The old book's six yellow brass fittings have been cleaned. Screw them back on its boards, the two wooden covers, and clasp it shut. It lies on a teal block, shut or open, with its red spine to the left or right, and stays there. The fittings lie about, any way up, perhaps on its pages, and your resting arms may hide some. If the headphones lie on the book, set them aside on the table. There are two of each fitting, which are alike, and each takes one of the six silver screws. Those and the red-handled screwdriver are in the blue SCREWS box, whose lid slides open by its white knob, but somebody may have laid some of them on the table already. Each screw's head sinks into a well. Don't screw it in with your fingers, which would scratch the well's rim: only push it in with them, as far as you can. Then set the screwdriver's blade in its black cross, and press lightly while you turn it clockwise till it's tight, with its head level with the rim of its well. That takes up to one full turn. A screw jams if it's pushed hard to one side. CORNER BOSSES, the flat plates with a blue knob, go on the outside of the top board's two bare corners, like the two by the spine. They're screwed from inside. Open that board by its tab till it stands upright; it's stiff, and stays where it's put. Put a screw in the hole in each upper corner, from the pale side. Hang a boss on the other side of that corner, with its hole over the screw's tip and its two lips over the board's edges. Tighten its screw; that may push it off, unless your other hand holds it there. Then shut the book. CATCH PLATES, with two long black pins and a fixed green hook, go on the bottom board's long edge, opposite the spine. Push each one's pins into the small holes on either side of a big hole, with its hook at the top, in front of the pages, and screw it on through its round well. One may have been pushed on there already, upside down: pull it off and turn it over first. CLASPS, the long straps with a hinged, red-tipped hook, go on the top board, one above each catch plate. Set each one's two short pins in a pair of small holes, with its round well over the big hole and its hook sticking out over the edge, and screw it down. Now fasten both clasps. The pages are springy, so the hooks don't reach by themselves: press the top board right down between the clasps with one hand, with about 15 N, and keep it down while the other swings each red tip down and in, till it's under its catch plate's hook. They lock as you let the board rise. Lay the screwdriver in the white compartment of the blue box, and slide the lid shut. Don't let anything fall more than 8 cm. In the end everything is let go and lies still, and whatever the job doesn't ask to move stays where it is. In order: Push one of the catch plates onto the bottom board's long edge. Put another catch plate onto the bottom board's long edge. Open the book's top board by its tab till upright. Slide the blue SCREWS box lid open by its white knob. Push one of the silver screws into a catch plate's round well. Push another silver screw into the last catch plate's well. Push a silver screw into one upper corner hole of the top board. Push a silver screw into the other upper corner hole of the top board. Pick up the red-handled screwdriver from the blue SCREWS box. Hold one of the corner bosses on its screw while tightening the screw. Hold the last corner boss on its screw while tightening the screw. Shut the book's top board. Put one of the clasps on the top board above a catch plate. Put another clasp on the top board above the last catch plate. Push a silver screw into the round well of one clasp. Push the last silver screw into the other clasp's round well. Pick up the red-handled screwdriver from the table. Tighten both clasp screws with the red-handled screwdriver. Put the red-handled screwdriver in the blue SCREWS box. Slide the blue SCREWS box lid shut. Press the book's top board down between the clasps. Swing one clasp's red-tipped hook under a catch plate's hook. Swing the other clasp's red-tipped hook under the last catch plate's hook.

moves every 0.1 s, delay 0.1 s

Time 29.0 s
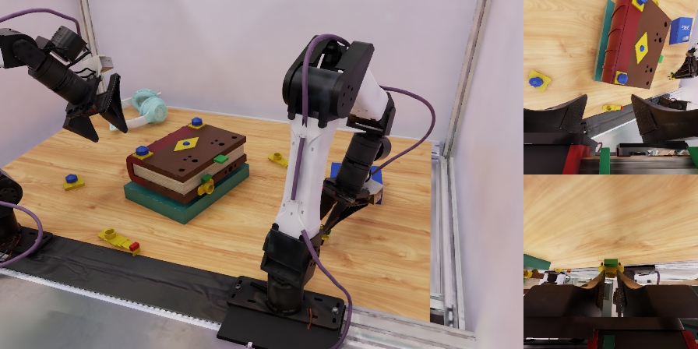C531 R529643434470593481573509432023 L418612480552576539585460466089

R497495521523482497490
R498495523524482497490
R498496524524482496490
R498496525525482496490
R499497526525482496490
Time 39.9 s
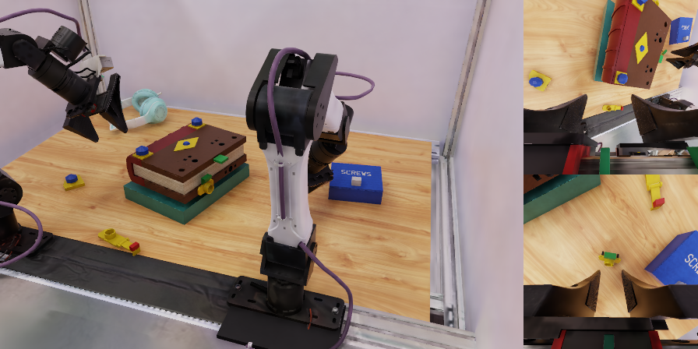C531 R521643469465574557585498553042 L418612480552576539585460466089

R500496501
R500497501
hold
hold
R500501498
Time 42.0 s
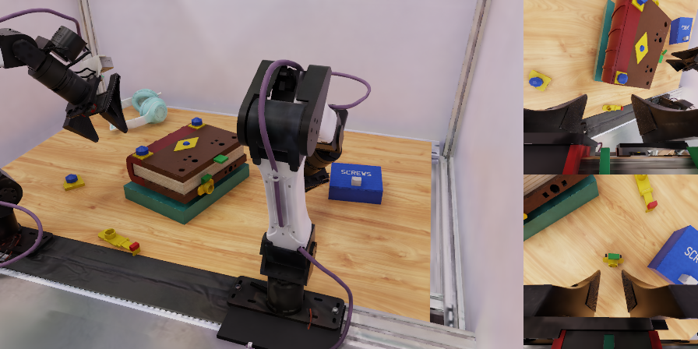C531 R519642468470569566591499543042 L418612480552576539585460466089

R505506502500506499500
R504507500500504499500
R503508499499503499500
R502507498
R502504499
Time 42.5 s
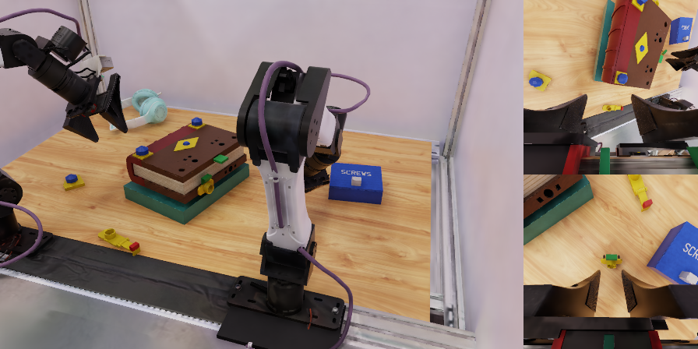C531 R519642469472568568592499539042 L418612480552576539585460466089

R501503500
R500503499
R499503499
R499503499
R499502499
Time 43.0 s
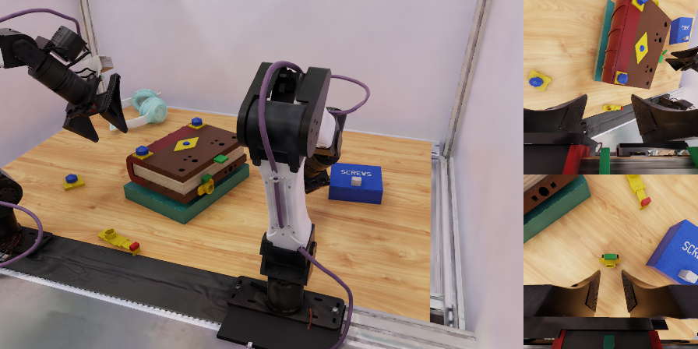C531 R520643469474568568593498538042 L418612480552576539585460466089

hold
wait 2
R499506501
R498511503
R497514504499500500500
R498512505
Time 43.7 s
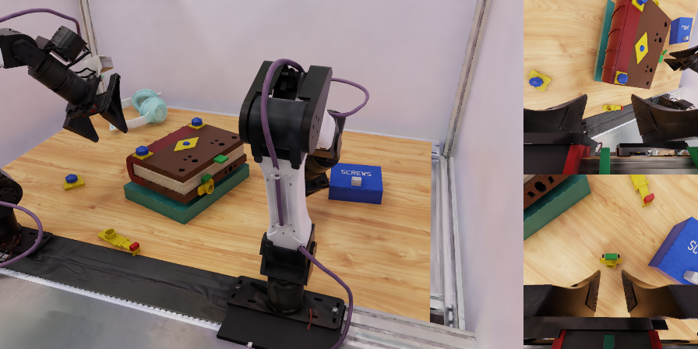C531 R519647468473570566592500539042 L418612480552576539585460466089

R500505506
R501503507
R501503507
R500506507
R500507507
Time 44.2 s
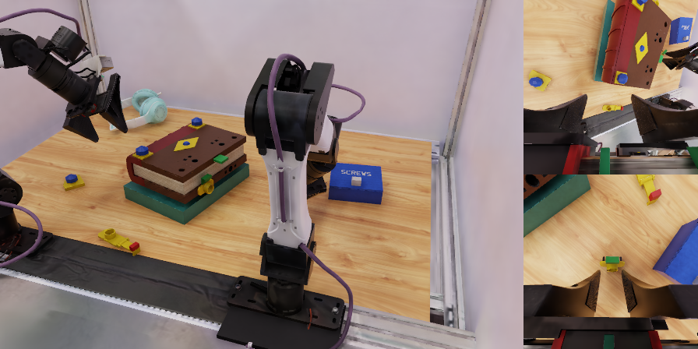C531 R518649470473570566592499539042 L418612480552576539585460466089

R500505506502501499500
R501502505
R501499504
R502498504
R502499503
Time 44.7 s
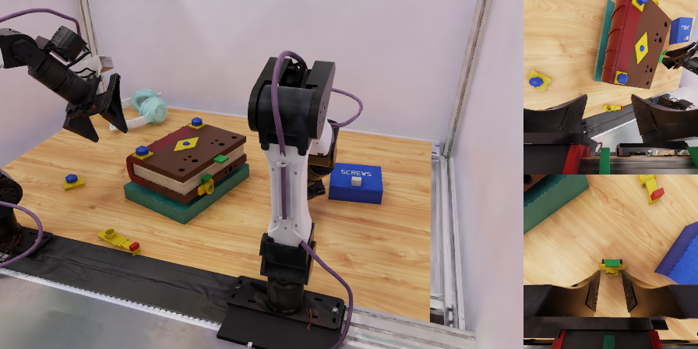C531 R518651471473569567592498539042 L418612480552576539585460466089

R501499502
hold
hold
hold
hold
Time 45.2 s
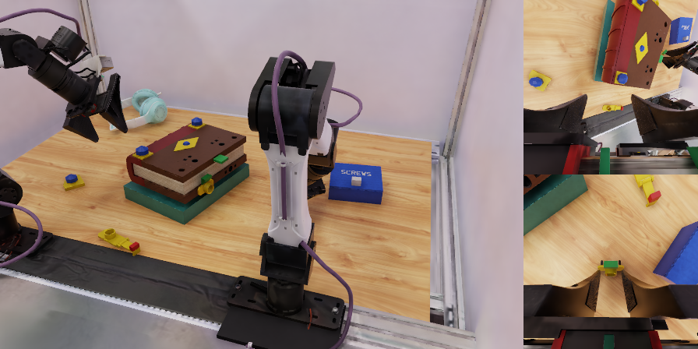C531 R518650472474569568593498538042 L418612480552576539585460466089

R500500499500500500460
R500500499500500500460
R500500500500500500470
R500500500500500500478
R500500500500500500478
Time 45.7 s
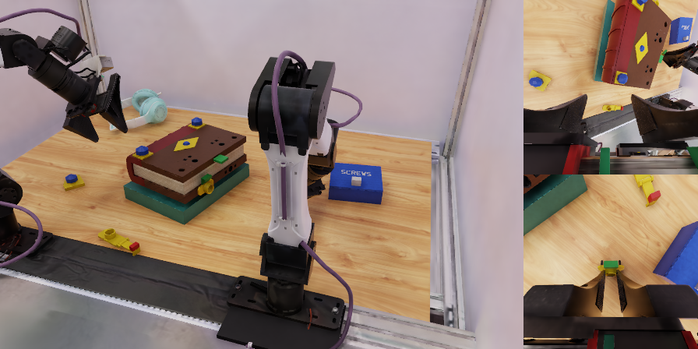C531 R518650472474569568593498538023 L418612480552576539585460466089

R500500500500500500478
R501484502501500500490
R502468504502500500490
R495460508507494503490
R489454514513488505490
R481469510513482509490
R475484503511479511490
R475488503513478512490
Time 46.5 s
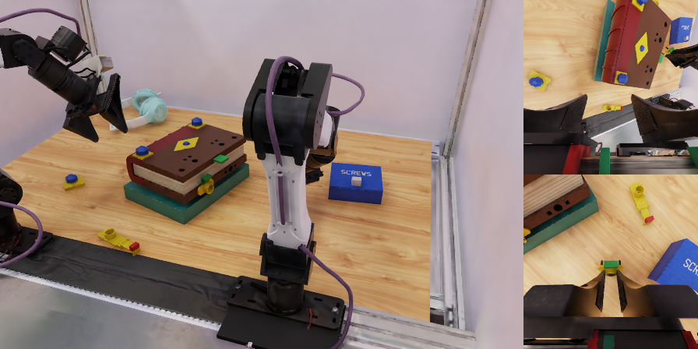C531 R514641474463561570588499547023 L418612480552576539585460466089

R474489505515477512490
R470491506516475512490
R467491507517474512490
R465490510518475512490
R463489511519476513490
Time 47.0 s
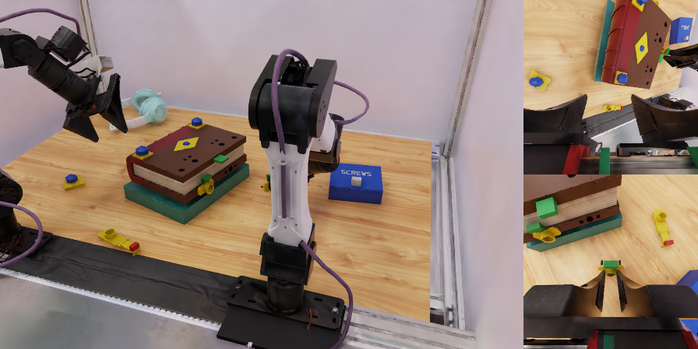C531 R506642476440546565575504566023 L418612480552576539585460466089

R465485514519478511490
R468482515518481510490
R474479515516484508490
R479479513513487507490
R483481511511489506490
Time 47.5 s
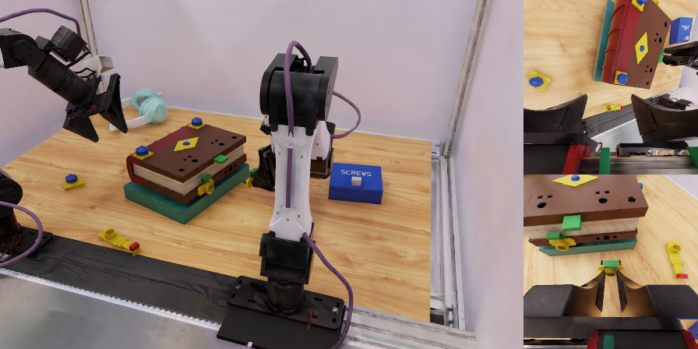C531 R496641480426531559562500578023 L418612480552576539585460466089

R488483510509492504490
R490486509506494503490
R491489508504496502490
R490492507502497502490
R490495507501498502490
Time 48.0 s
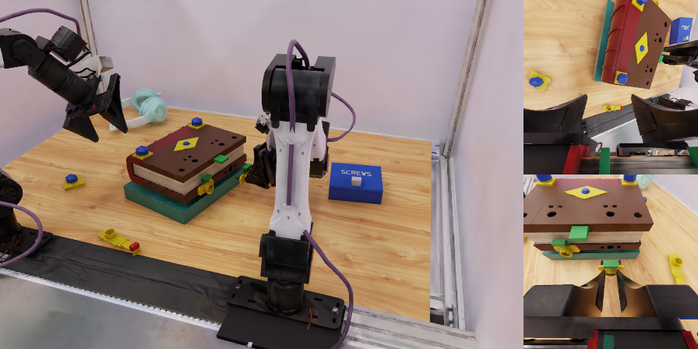C531 R492639482421526556557498582023 L418612480552576539585460466089

R492496507
R496496507
R499496506
R501496506
R501497505
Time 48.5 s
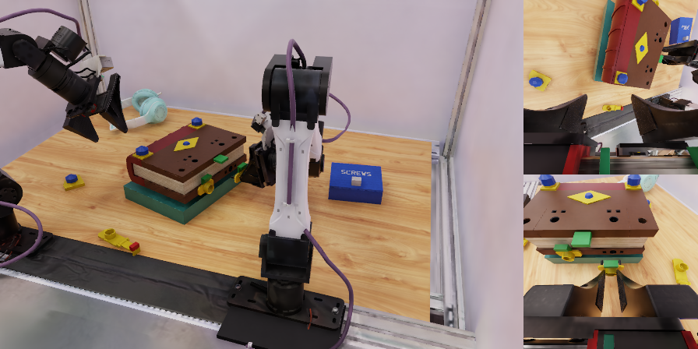C531 R489639482420525555556498583023 L418612480552576539585460466089

R501497504
R501497504
R501497504
R501497504
R501497504
R500497503
hold
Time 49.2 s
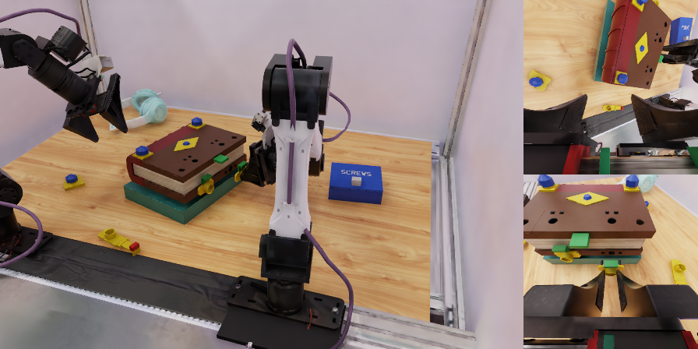C531 R490638483420524555557498582023 L418612480552576539585460466089

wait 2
R498499502
R497497504
R496496507501500500490
R496497506
R495500504500501500490
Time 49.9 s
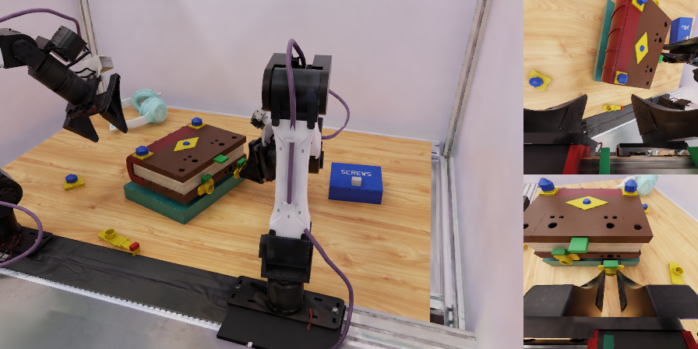C531 R489637485420524555556497583023 L418612480552576539585460466089

R494502502499502500490
R495502502
R497503501
R499503500
R500503499
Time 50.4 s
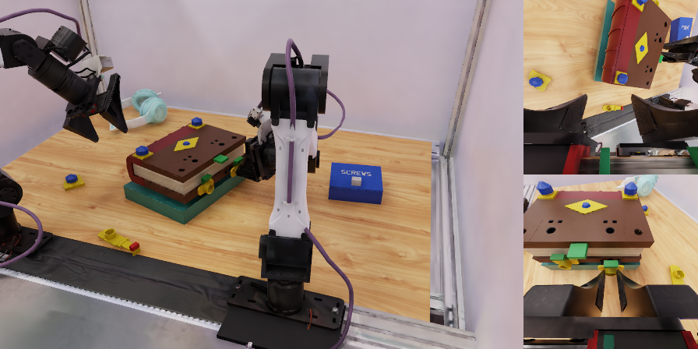C531 R487637486420524556557498582023 L418612480552576539585460466089

R500503498
R499503498
R499503497
R499503497
R500504497
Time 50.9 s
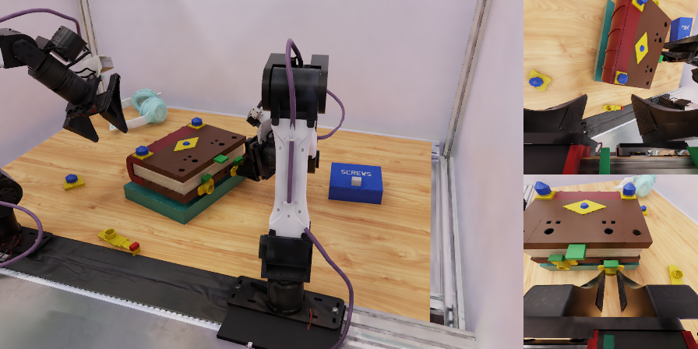C531 R487637486421524556557497582023 L418612480552576539585460466089

R500503497
R500502498
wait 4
R499501500
hold
R498501500
R498500501
R498500501
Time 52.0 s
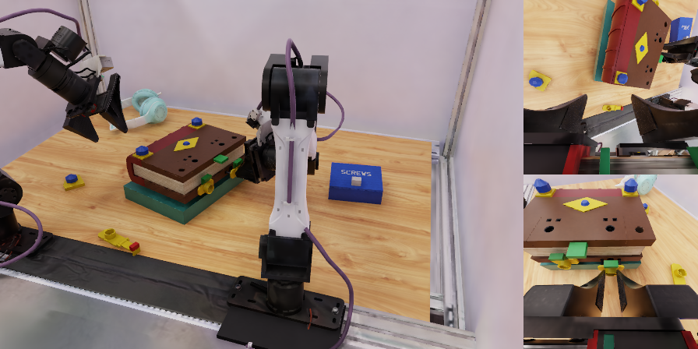C531 R487638485421524556558498582023 L418612480552576539585460466089

R498499502
R498499502
R498499502
R498499503
R498499503
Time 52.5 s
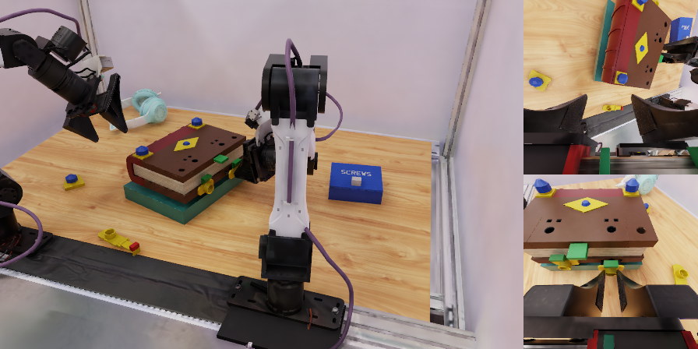C531 R486638486421525556557498582023 L418612480552576539585460466089

R498499503
R498498503
R499498502
R499498502
R499499502
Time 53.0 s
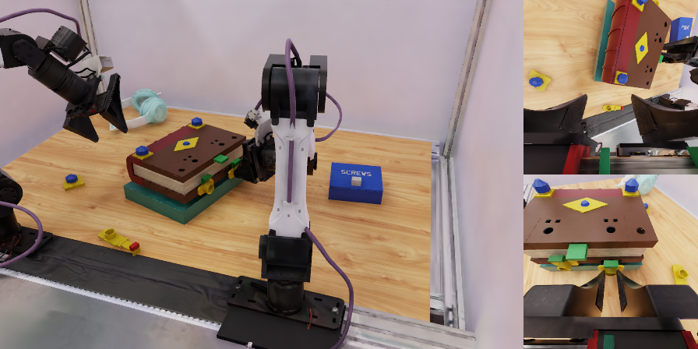C531 R486638486421525556558498582023 L418612480552576539585460466089

R499499502
R499499502
R499499502
R499499502
R499499502
hold
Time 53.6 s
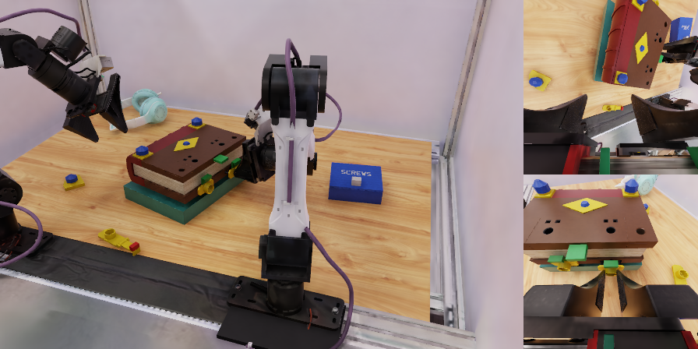C531 R486638486421524556558498582023 L418612480552576539585460466089

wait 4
R499499501
R497499502
R496499503
R495500504
R494500504499500500490
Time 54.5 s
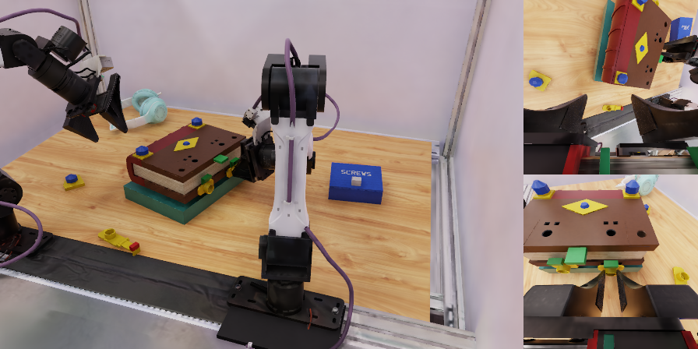C531 R484638487421525556557498582023 L418612480552576539585460466089

R494500504
R496500503
R498500502
hold
hold
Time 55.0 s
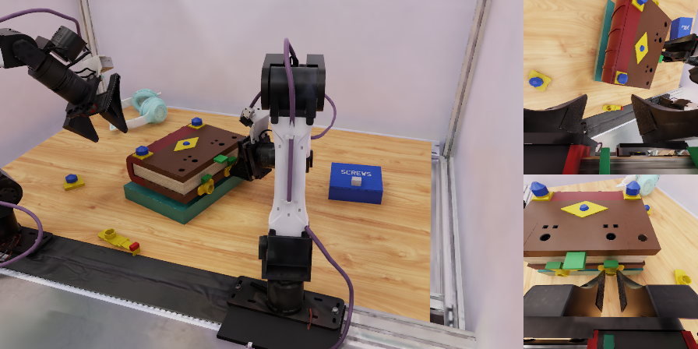C531 R483638488421525556557499582023 L418612480552576539585460466089

R499500501500500500516 L487499508502499504500
R499500501500500500516 L474499517503499507500
R499500501500500500515 L464498523504499511500
R506499495 L460496524505500513500
R512499488499500500500 L462496521505503513500
R516499482 L460497521505503514500
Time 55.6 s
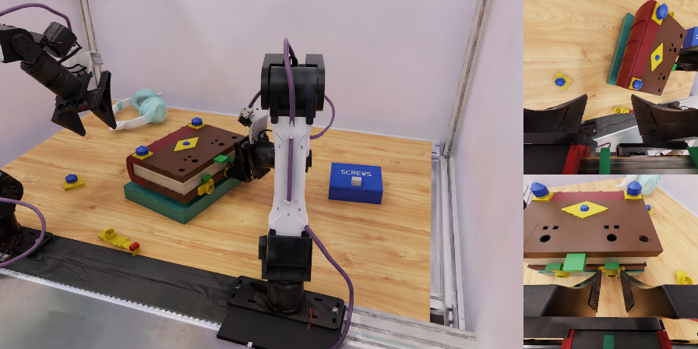C531 R482639488420526555557500582037 L406612489541579545591470470089

R514498483 L471499513504504511500
R512496482 L472498513504504511500
R510496482 L470497515504503511500
R511496480 L462496521505501513500
R509496482 L470496517504501511500
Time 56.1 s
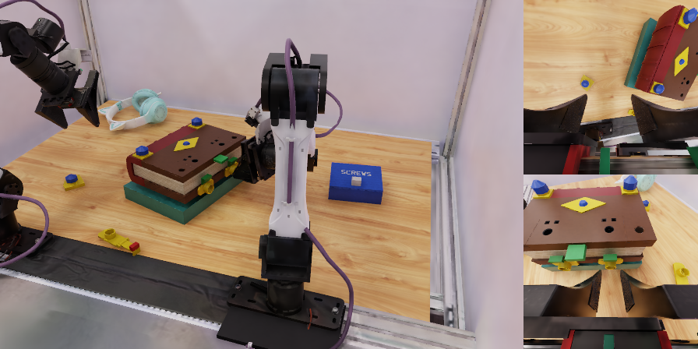C531 R487638485422527556558501581037 L394612496530581550594484471089

R507486475503497503506 L471497517504502511500
R504478467504497506506 L468497519505502512500
R504472462506497507505 L464497522506501512500
R496469464507496508500 L473496517505501509500
R488473469506495509500 L487494512504503506500
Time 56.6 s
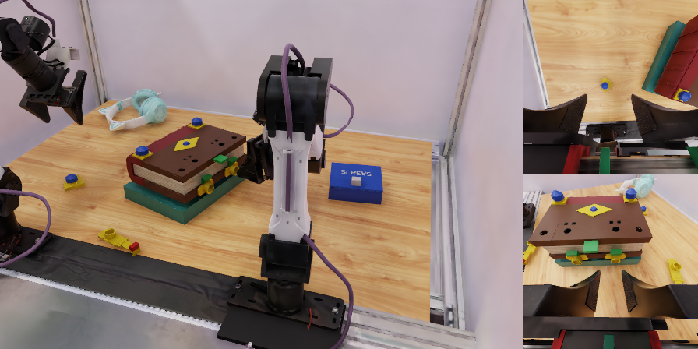C531 R490630478421521558559498581043 L382614502519583552596495472089

R484479473504495509500 L496493509504503504500
R485483477504496508500 L498492508504502502500
R487484481504496506500 L499492507504501502500
R489487483504496504500 L499492507503501501500
R491491490504497503500 L500493506503501501500
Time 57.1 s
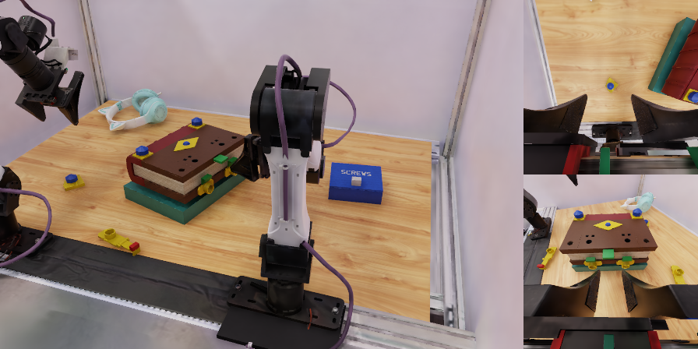C531 R486624472419512557557500582043 L381613503519583553595499469089

R493496495503498502500 L499496504
R493501498
R494504501501500500500
R495505503
R497503504
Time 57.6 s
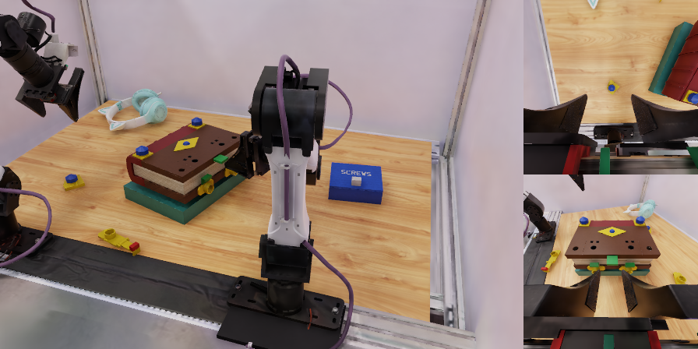C531 R483623472417510555555500583043 L381612504518582555595500468089

R500502504
R502500503
R502498502502502499500
R502498501503502499500
R501497501
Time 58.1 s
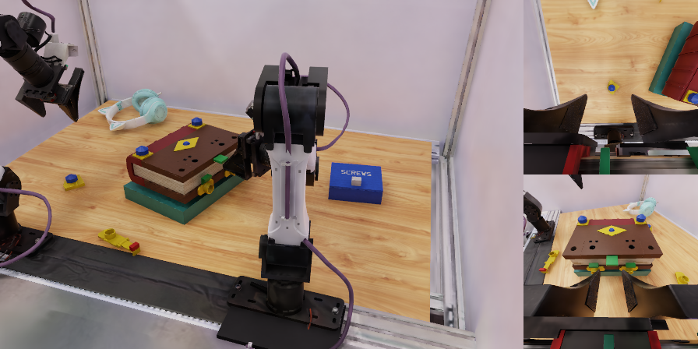C531 R483624473418510556556501583043 L381612504518582555595500468089

R501497500
R501498499
R500498499
R500499498
R500500498
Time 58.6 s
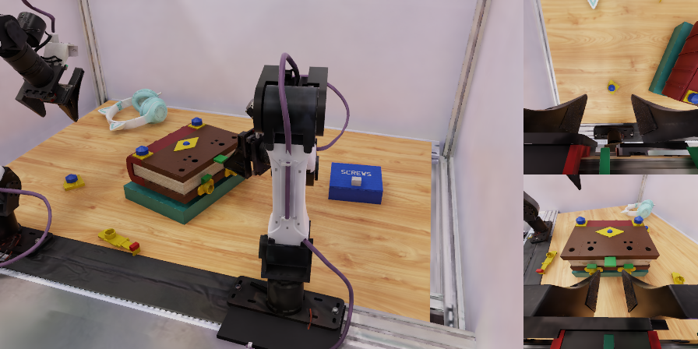C531 R483623474419509557557498582043 L381612504518582555595500468089

R500502497
R500503498
R500503498
hold
hold
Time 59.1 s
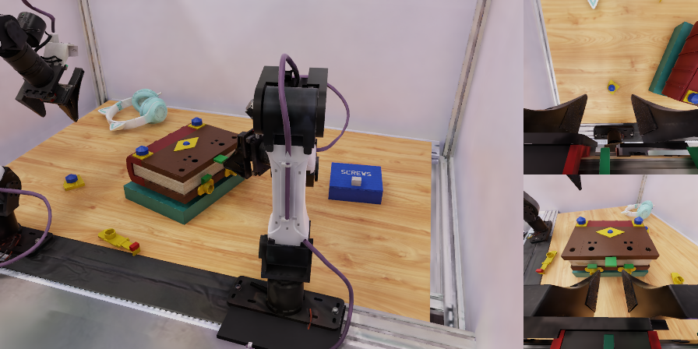C531 R483623473419509557557498582043 L381612504518582555595500468089

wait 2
R494504504
R490506507
R487508509
R492507509
R495503510
R495501510
R493502510
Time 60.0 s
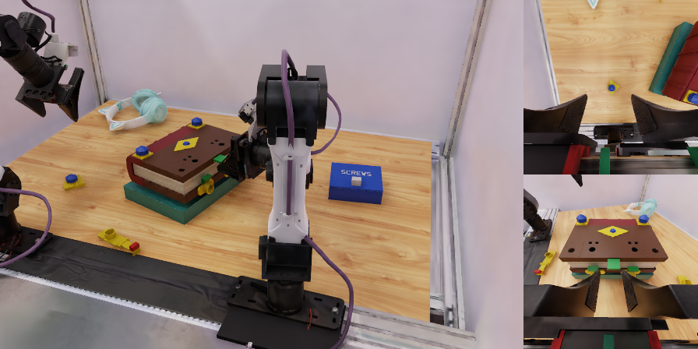C531 R479626475418510557557498582043 L381612504518582555595500468089

R493502511500500501500
R494501512
R494500513
R495496512
R497494511
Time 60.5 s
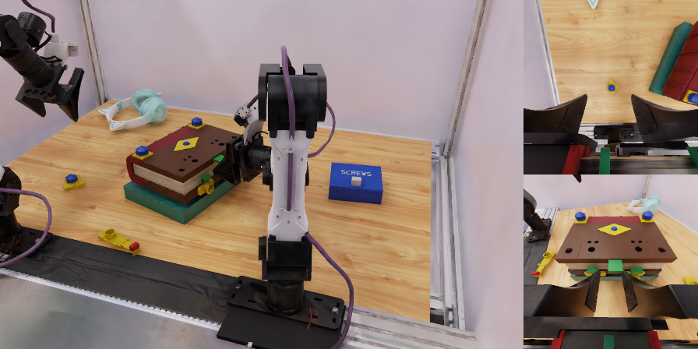C531 R476629475418511556556500583043 L381612504518582555595500468089

R499493510
R500493509
R500494509
R500495507
R500498504
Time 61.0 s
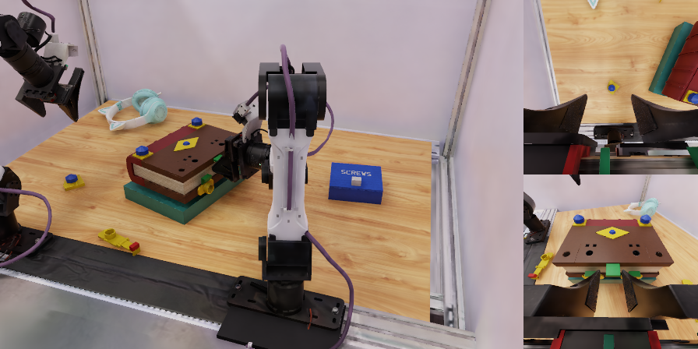C531 R476628477418510556556498583043 L381612504518582555595500468089

hold
hold
hold
R500501500500500500460
R500500500500500500460
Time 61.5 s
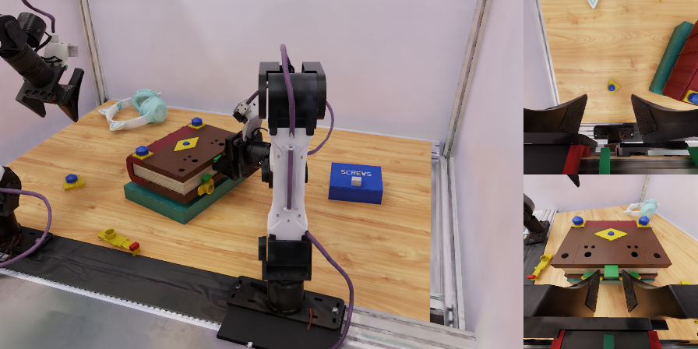C531 R476627478418509556556498583030 L381612504518582555595500468089

R500500500500500500470
R499500499500500500475
R499500499500500500475
R499500499500500500475
R499489501503500499490
R498478503507499497490
R497468503503499492490
R496458503500499488490
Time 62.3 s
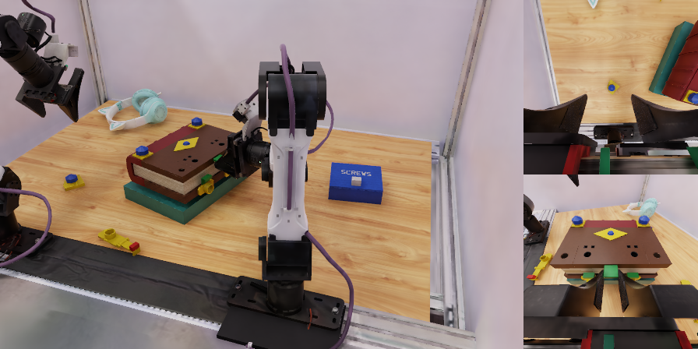C531 R476627478418512556556499583026 L381612504518582555595500468089

R494450504498499485490
R493447505497499483490
R491450507496498483490
R489453508495498482490
R487453510496498483490
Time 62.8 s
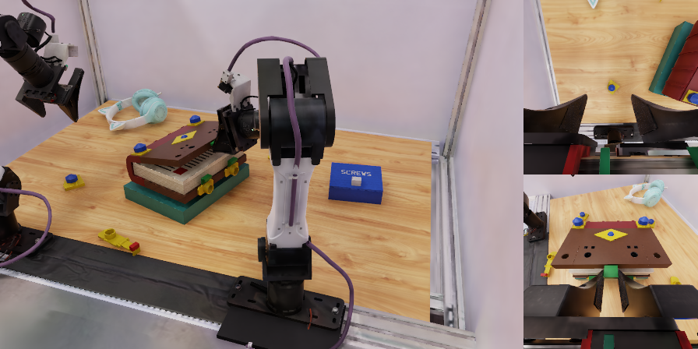C531 R475616479422534553556500583026 L381612504518582555595500468089

R486454510497498485490
R485455510500497489490
R483454511503497494490
R480453512506497498490
R477449514508497502490
